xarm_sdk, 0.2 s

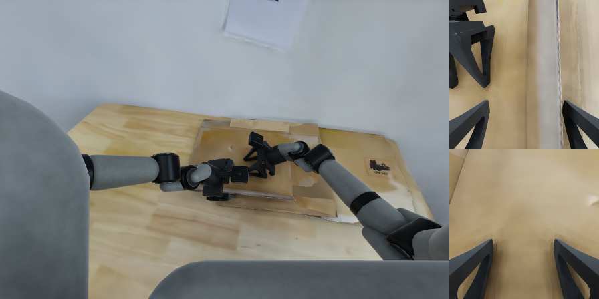R 546 -21 27, 10 79 -61, 99 -11 1, 59. L 447 29 57, 23 -62 -75, -92 11 -38, 69. Base. Camera 66 62 611, 69 -1 -72, 0 -100 1
right.set_servo_cartesian([545.8, -20.9, 27.3, 178.9, -52.5, 84.4])
right.set_gripper_position(558)
left.set_servo_cartesian([446.6, 29.0, 57.1, -153.3, -33.1, -112.1])
left.set_gripper_position(653)
base.move(0.0, 0.0, 0.0)

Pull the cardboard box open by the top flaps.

right.set_servo_cartesian([537.6, -23.4, 12.5, 181.3, -51.4, 81.9])
right.set_gripper_position(566)
left.set_servo_cartesian([445.7, 28.1, 57.1, -153.6, -33.2, -112.2])
left.set_gripper_position(659)
